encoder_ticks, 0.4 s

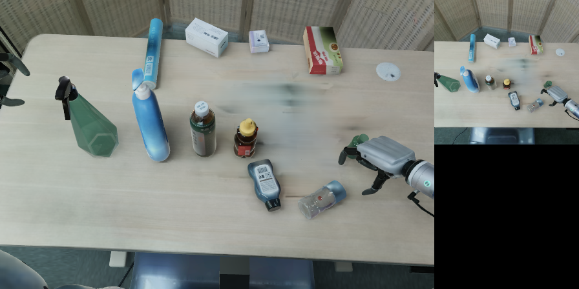R joints 34 -72 -9 -74 -99 55 16, 340 -281 97, -35 56 -75, 84 54 1, 77, tips -47 77 126, -59 142 132, -60 81 85, -71 68 75, -75 71 47. L joints -31 -64 14 -43 87 69 -73, 430 472 258, 17 -68 -71, 99 10 14, 59, tips -10 83 127, 3 135 140, 8 93 80, 28 73 79, 50 83 86. Camera 13 23 848, 46 3 -89, 7 -100 0
2431,1230,1944,1211,918,2672,2234,77,-47,77,126,-59,142,132,-60,81,85,-71,68,75,-75,71,47,1697,1317,2211,1555,3037,2837,1214,59,-10,83,127,3,135,140,8,93,80,28,73,79,50,83,86

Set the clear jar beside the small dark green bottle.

2438,1191,1921,1299,880,2698,2331,84,-47,77,125,-59,141,132,-60,81,85,-71,68,75,-75,71,47,1697,1317,2211,1555,3037,2837,1214,64,-10,83,127,3,134,140,8,93,80,28,73,79,50,83,86
